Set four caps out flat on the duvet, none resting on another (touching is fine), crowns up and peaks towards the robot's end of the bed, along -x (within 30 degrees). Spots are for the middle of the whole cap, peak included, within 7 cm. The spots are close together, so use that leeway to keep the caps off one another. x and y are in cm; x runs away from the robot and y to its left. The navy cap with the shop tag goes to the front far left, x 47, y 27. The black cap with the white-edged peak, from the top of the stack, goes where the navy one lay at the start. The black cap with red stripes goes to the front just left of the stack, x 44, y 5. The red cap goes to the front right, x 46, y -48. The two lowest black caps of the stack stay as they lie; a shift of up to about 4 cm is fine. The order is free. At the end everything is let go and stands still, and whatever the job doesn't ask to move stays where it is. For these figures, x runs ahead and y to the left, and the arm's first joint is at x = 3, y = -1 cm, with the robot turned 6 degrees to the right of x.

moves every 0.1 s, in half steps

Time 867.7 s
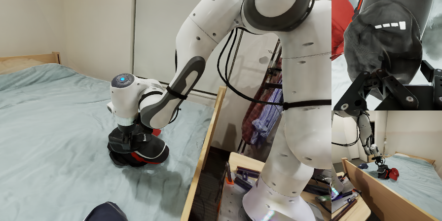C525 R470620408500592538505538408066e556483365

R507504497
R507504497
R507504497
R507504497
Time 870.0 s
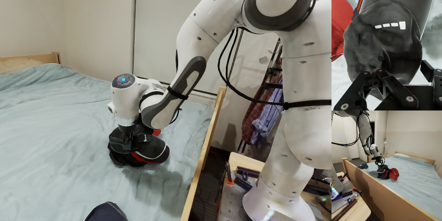C525 R471620407500592538505538408065e556483364

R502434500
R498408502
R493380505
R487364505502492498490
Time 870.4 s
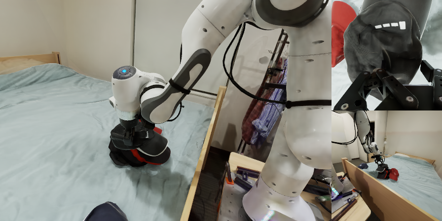C525 R472612407501593537501537407064e561479362

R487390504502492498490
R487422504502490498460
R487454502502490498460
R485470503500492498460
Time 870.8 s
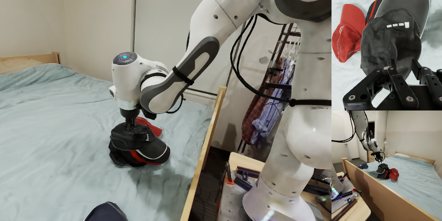C525 R473604407501592538502538407029e566476359

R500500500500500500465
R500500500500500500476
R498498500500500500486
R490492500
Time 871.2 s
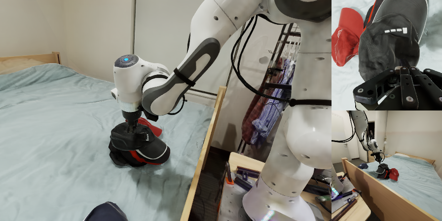C525 R476605407503593537502537407000e567476359

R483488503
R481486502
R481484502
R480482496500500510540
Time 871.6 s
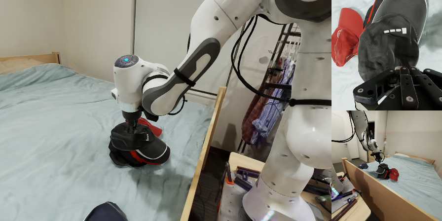C525 R475605406503593537502537407001e567476359

R481480492501500516540
R486482487500500520540
R495486485498500520540
R504488482500498520540
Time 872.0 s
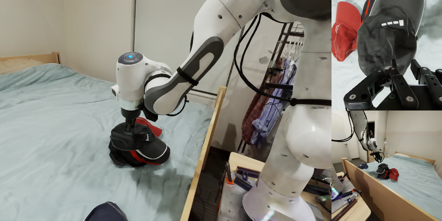C525 R472603405496593536498536407032e568475358

R506488483500498520540
R507490487500498518540
R507492493500498512536
R506492499501498506526
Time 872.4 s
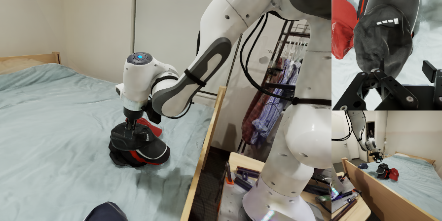C525 R473602402489593535494535406076e572474357

R504494501501498504516
R502496500501498504507
hold
R504498503
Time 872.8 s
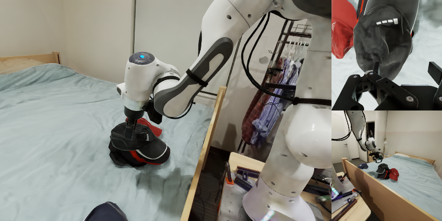C525 R473602402487593535494535406087e572473356

R503498505
R502498502
hold
hold
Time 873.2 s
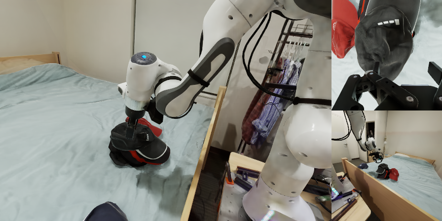C525 R473601402486592536494535407087e573473356

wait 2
R495524507
R493544513
R491554516
R487562516
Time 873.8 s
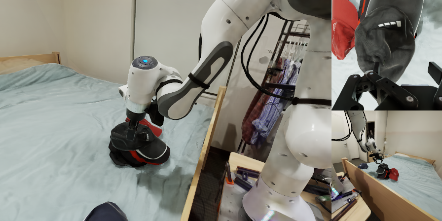C525 R474605404486592536494536407087e571474358

R483558515
R478550516
R476538516
R474532515
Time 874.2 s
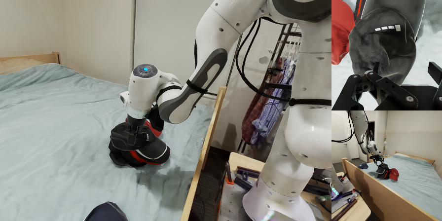C525 R475611405486592536495535407087e567476360

R475528513
R475528513
R475528513
R475530513
